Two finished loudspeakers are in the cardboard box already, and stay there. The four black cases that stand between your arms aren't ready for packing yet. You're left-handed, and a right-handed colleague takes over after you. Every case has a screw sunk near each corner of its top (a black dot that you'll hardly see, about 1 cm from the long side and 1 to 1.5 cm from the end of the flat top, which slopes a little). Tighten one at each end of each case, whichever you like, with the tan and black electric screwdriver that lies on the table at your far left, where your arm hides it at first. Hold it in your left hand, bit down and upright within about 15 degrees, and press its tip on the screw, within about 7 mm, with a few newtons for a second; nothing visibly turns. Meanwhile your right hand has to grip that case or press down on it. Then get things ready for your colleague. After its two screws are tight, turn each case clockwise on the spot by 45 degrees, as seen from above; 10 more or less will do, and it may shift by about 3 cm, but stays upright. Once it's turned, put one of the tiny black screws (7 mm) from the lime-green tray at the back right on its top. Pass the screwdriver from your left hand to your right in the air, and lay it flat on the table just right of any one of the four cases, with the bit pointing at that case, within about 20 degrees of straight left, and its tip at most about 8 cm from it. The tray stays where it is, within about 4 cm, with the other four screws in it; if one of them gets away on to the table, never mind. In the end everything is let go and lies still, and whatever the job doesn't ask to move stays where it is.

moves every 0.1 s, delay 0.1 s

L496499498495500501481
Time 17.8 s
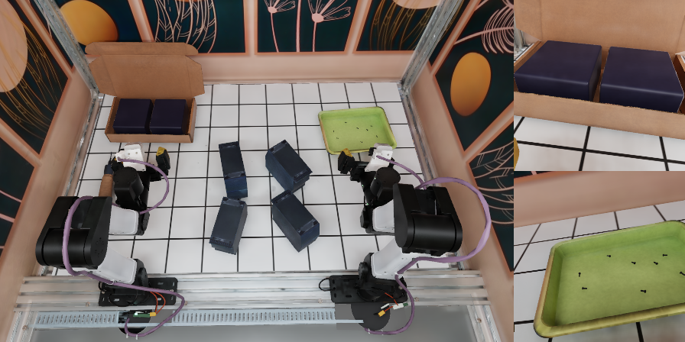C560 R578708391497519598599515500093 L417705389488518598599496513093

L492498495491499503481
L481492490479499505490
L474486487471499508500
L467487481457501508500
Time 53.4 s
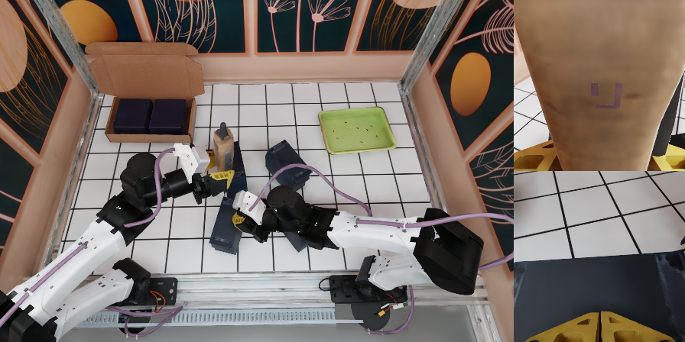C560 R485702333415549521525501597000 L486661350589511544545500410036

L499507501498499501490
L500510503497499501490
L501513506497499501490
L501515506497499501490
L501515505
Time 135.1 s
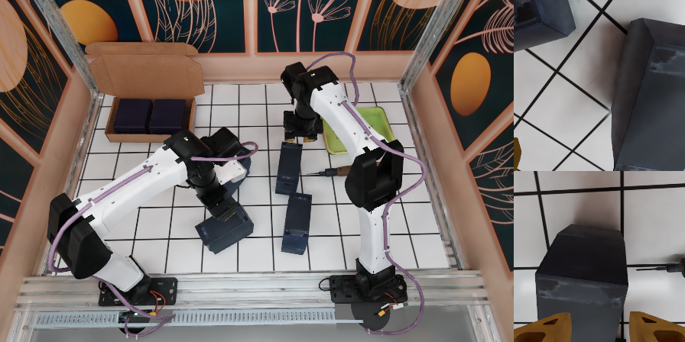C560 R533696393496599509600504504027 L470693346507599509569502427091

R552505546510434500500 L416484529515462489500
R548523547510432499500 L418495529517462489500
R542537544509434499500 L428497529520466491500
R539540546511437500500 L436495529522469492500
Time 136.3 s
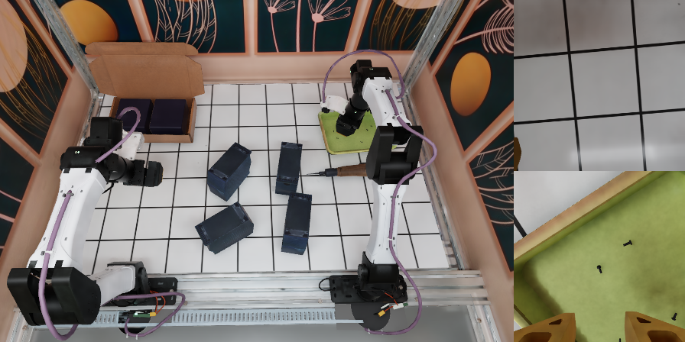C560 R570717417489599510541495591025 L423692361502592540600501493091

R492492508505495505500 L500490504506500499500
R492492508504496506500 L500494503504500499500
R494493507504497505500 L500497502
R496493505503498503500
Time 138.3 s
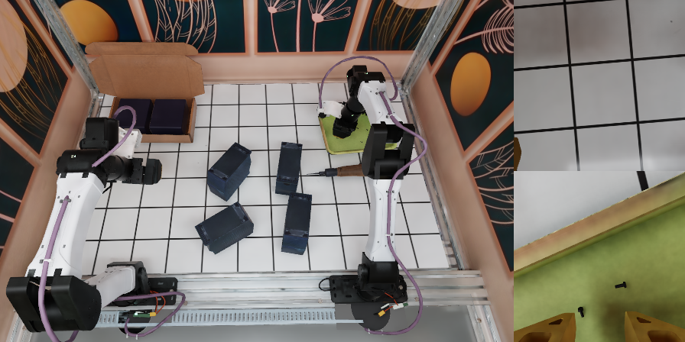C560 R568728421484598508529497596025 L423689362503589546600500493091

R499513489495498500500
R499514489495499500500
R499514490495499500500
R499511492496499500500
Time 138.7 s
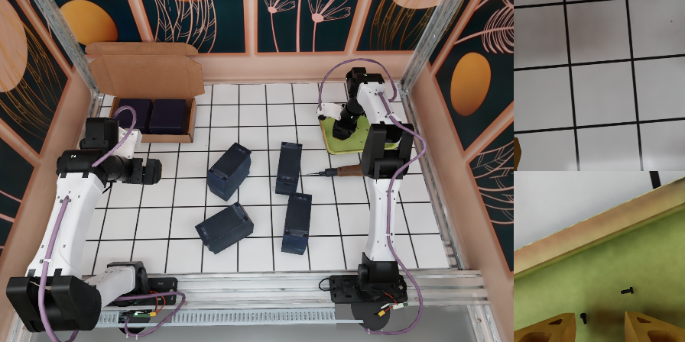C560 R568729421484598506528499596025 L423689362503589546600500493091

R499509493496499500500
R499509493496499500500
R499509492496500500500
R499509493496500500500
R499509493496500500500
R499508494497500500500
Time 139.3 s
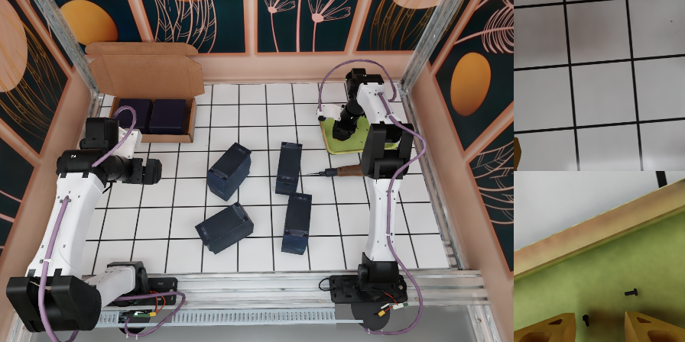C560 R568730420484599505527499596025 L423689362503589546600500493091

R499507494497500500500
R499504496
hold
hold
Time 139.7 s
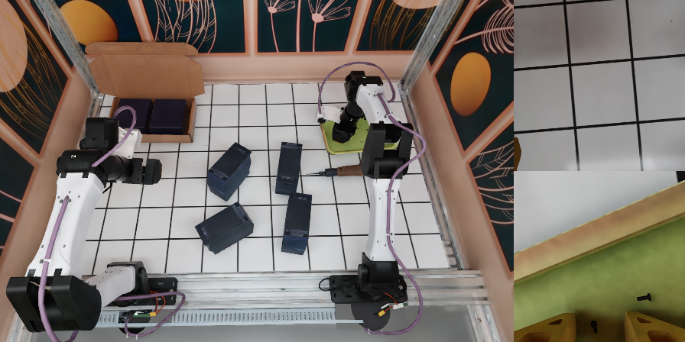C560 R568732419484599503527501596025 L423689362503589546600500493091

hold
R500500498
R501499497
R502501496
R502502495
R502504495
R502505495
R502505495
R502504495
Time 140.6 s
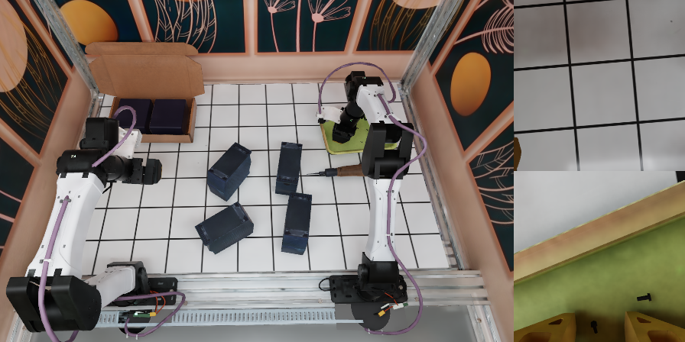C560 R568732419484599504528501596025 L423689362503589546600500493091

R502504495
R502505495
R502505495
R502504495
R502504495
R502504495
R502505495498500500475
R502505495498500500475
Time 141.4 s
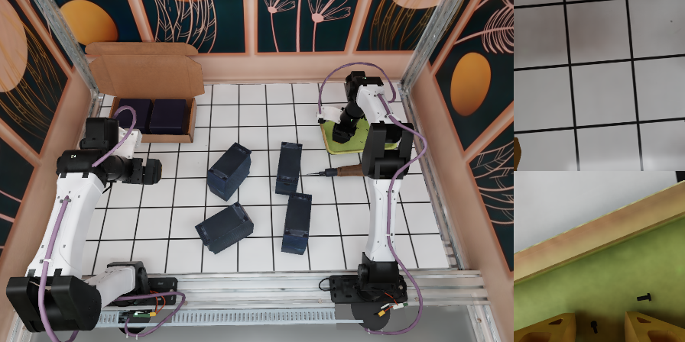C560 R568732419483599505528500596017 L423689362503589546600500493091

R501505493497500499491
R501505493
R501505493
R501504493
R501504493
R501504493
R501504493
R501504493
R502494495499500500499
R502484498501500500499
R501465499504500500499
R500445500506500500499
R489425497509500501499
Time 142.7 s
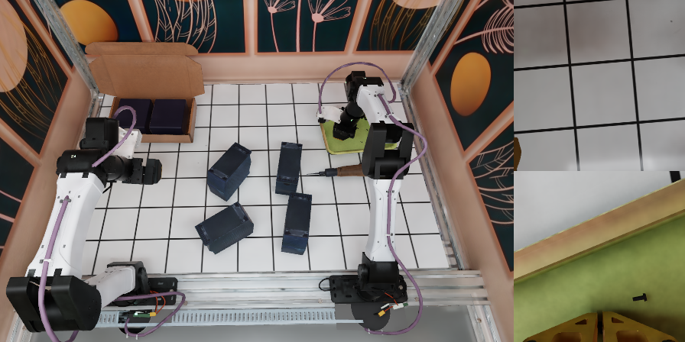C560 R568731419483598504528500596002 L423689362503589546600500493091

R479407496513501501499
R463395490517503503499
R448390486520504505499
R435396481520505507499
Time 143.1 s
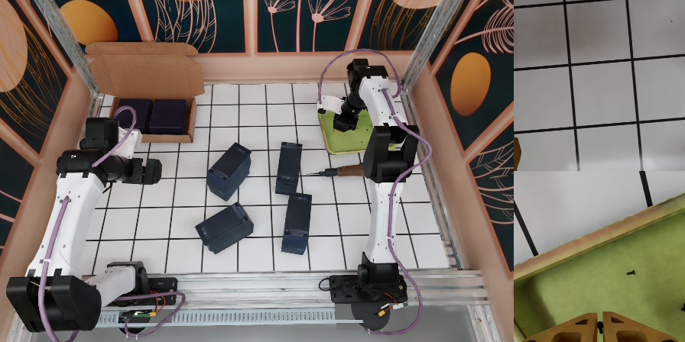C560 R565718418483598509528496596002 L423689362503589546600500493091

R432409475517506509499
R429430472512508510499
R428445471509509511499
R423460467504510512499
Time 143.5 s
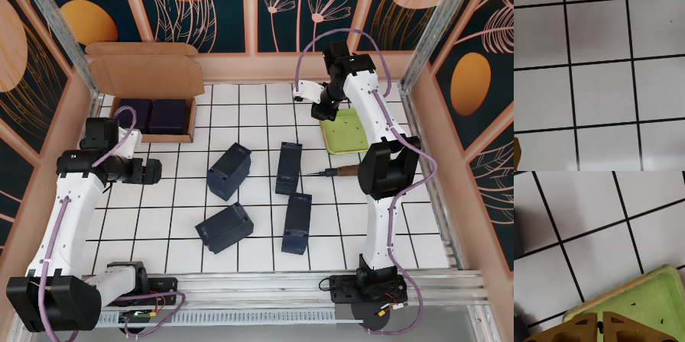C560 R540692410477594524529483594002 L423689362503589546600500493091

R420466466502511512499
R420469465502512512499
R420469464501513512499
R423474463500513511499
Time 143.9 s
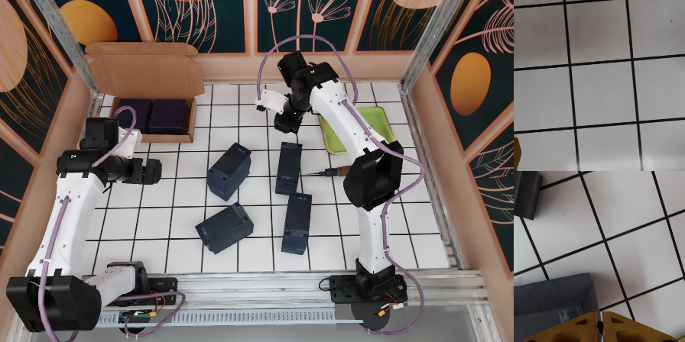C560 R513690396471594518532492594002 L423689362503589546600500493091

R426479465499514510499
R437485473500513508499
R447494481500513506499
R466503492500512503499
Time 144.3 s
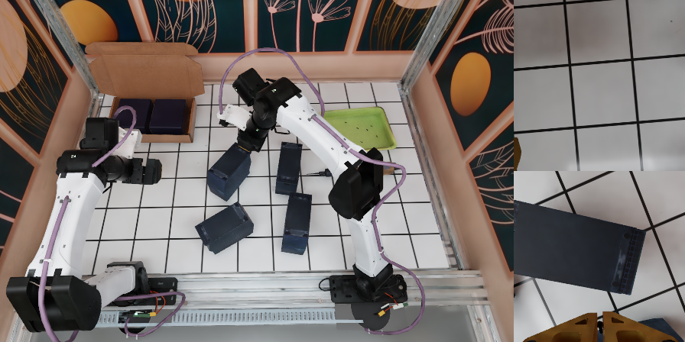C560 R490689381467594512537501593002 L423689362503589546600500493091

R478504502502510502499
R487495510505508503499
R491489513507507504499
R491486512508505504499
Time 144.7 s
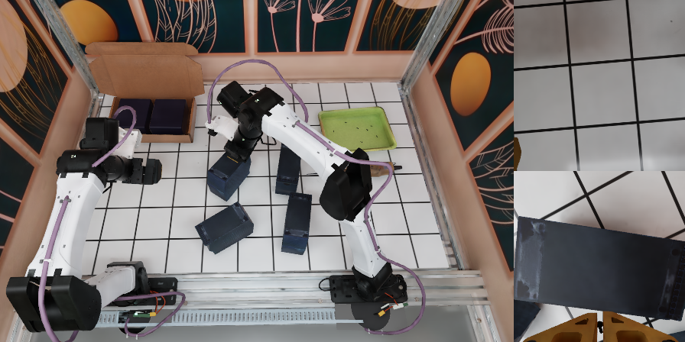C560 R485695377469595508542506590002 L423689362503589546600500493091

R491486512508504504499
R492486511508503504499
R492486511508503504499
R493487509507502503499
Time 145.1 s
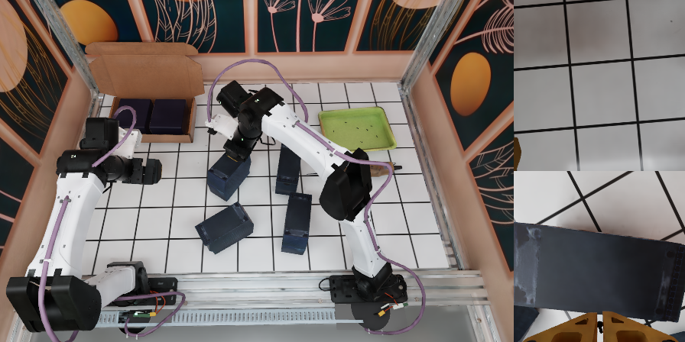C560 R485694378469595510544505590002 L423689362503589546600500493091

R494488506505502503499
R496489504504501502499
R498491503502500502499
R500493501
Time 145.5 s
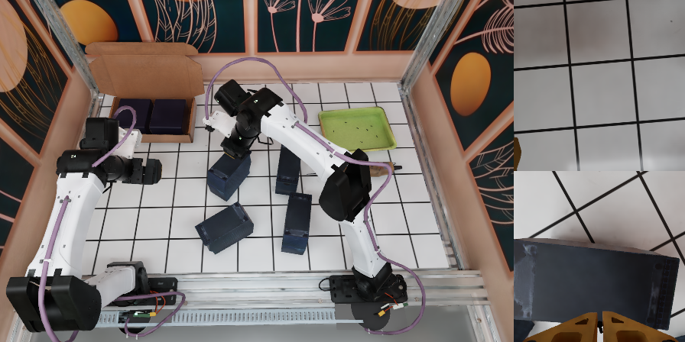C560 R483693380468593515546501589002 L423689362503589546600500493091

R501496500
R501498499
R501498499
R501499499
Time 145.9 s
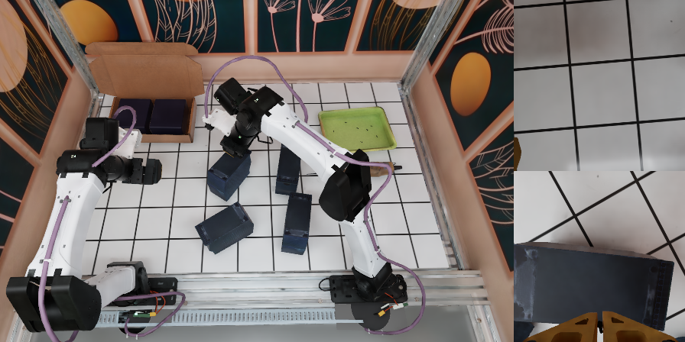C560 R482692380467593516546501589002 L423689362503589546600500493091

R502500499
R503501499
R503501499
R502501499
R502501498
R502501498
R502501498
R502501498
R501501498
R501501498
hold
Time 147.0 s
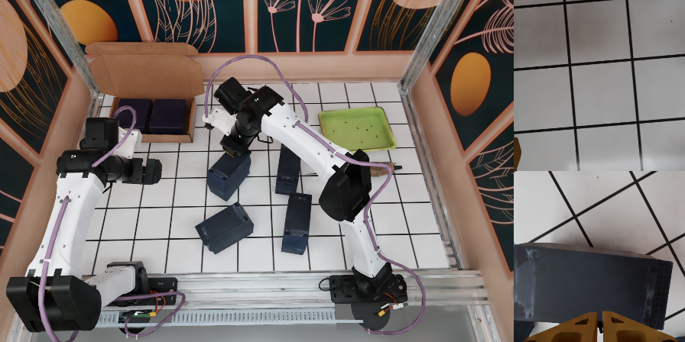C560 R483691380467593516546501589002 L423689362503589546600500493091

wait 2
R498503499
R496506499
R493512499
R490519499
R488524499
R485526500
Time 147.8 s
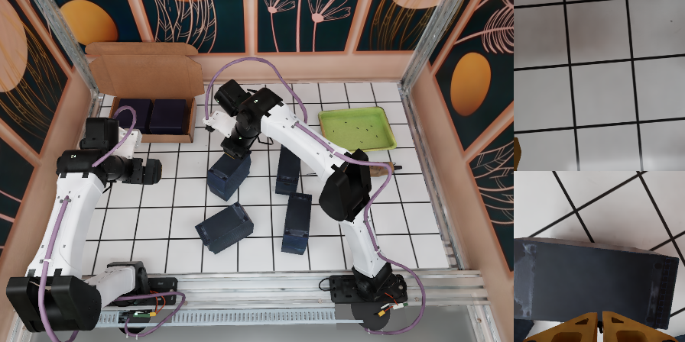C560 R483694379469594514545502589002 L423689362503589546600500493091

R486522501502501502499
R488519503503501503499
R489513505503502503499
R490509505504502504499
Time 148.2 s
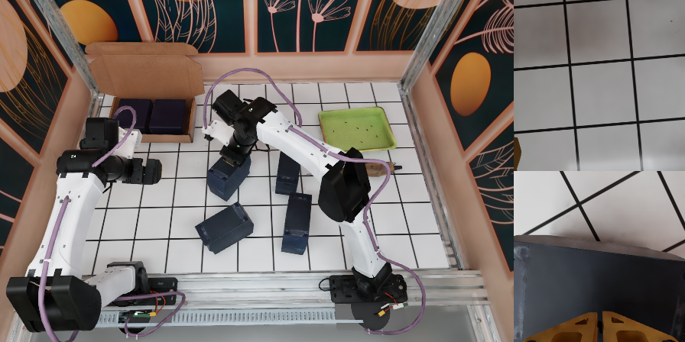C560 R482702378470595512544502590002 L423689362503589546600500493091

R490503505504502504499
R492504504503502503499
R492499503503502503499
R492499503503502503499
